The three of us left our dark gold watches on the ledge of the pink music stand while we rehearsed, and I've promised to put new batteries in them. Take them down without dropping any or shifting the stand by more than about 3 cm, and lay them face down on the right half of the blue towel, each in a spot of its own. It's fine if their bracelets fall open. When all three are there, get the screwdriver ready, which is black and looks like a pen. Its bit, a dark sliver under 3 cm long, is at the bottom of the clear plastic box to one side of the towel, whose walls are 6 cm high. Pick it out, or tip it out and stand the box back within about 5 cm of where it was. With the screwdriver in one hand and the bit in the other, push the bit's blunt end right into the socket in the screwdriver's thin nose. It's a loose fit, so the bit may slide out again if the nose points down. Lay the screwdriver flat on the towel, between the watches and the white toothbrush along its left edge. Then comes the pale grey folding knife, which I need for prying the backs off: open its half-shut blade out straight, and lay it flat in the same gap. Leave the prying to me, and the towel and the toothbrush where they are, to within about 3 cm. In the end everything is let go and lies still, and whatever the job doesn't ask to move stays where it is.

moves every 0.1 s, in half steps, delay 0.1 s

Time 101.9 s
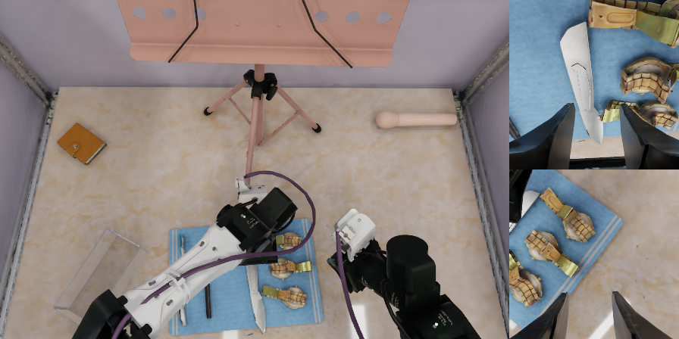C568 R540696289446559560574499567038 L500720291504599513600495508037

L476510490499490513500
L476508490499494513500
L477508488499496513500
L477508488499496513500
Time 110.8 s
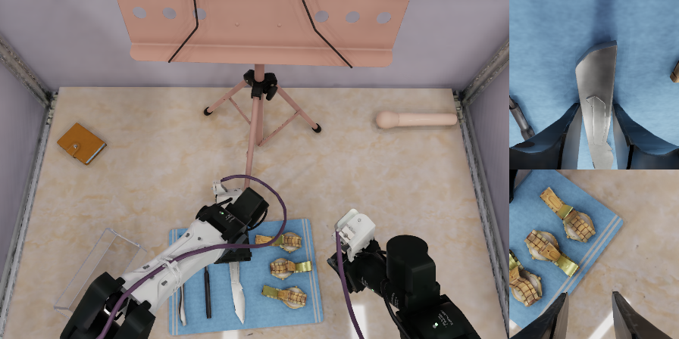C568 R540697289446559560574499567038 L487733294498599511599500510033

L491502506
L493502508
L493502508
L493500508
L493500508
L493500508
L493502508
L493502508
L493500508
L493500508
L492500509
L493502508
L496490507
L500480504
L501464503
L504446500
L505408503
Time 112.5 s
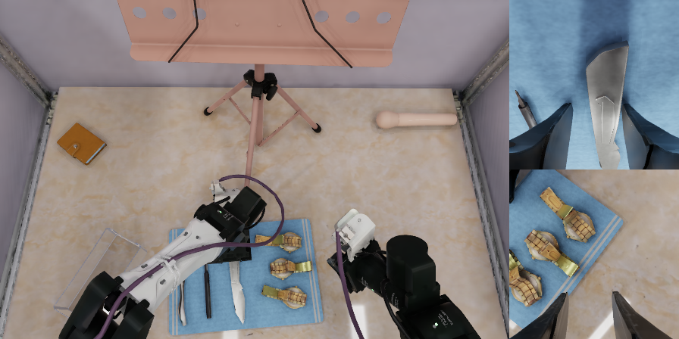C568 R540697289446559560574499567038 L485733294497599511599502510041

L507372504505498499500
L496350500509500496500
L478342489514504497500
L442352465525516497500
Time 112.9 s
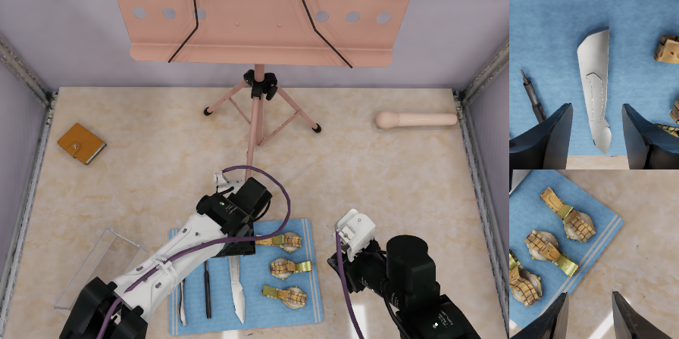C568 R540697289446559560574499567038 L487723295497599512600502509041

L417356455541528494500
L395370446554538493500
L392382454562544491500
L411400477563544489500
